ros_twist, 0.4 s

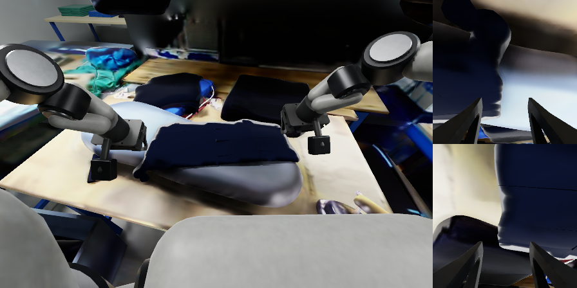R 428 -169 156, 34 3 -94, -10 100 0, 47. L 365 277 159, 34 -2 -94, 8 100 0, 47. Base. Camera 62 58 492, 68 0 -73, -1 -100 -1

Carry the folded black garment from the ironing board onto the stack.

right_twist: {linear: {x: -0.004, y: -0.002, z: -0.015}, angular: {x: 0.00, y: 0.00, z: 0.00}}
right_gripper: {position: 0.046}
left_twist: {linear: {x: 0.000, y: 0.000, z: -0.014}, angular: {x: 0.00, y: 0.00, z: 0.00}}
left_gripper: {position: 0.046}
cmd_vel: {linear: {x: 0.000, y: 0.000}, angular: {z: 0.000}}
